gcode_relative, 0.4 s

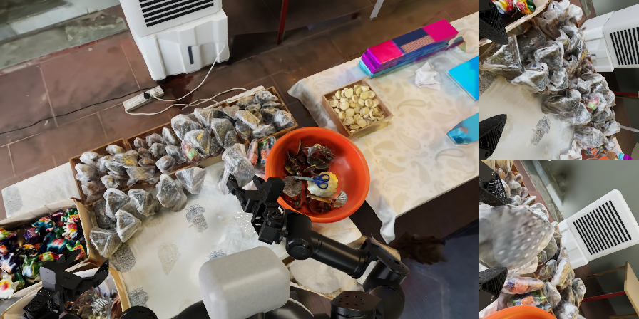R 499 -29 281, 85 27 -45, 7 -91 -41, 76. L 267 448 247, 75 -29 -60, -36 -93 0, 92. Camera 40 10 1389, 42 -3 -91, -5 -100 1

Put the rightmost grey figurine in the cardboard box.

T1 G91 G1 X-82.3 Y-67.4 Z15.5 A7.2 B14.5 C-13.2 S34.8
